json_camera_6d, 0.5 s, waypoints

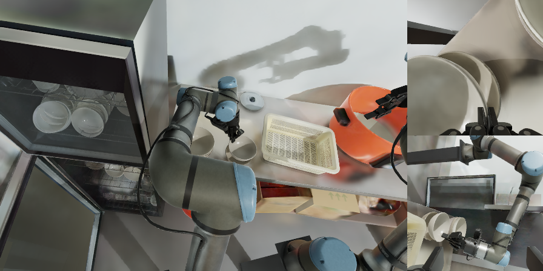R 613 -91 766, -93 37 3, -21 -47 -86, 88. L 141 21 1021, 14 74 65, -69 -41 61, 5. Camera 939, 10 -56 -82
{"right": {"position": [0.613, -0.091, 0.766], "rotation": [0.306, 0.801, -0.515, -0.213, -0.469, -0.857], "gripper": 0.088}, "left": {"position": [0.141, 0.021, 1.021], "rotation": [-0.715, 0.531, -0.454, -0.685, -0.405, 0.605], "gripper": 0.005}}

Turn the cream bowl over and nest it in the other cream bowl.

{"right": {"position": [0.613, -0.091, 0.766], "rotation": [0.306, 0.801, -0.515, -0.214, -0.469, -0.857], "gripper": 0.088}, "left": {"position": [0.138, 0.036, 1.042], "rotation": [-0.715, 0.530, -0.456, -0.685, -0.404, 0.606], "gripper": 0.000}}
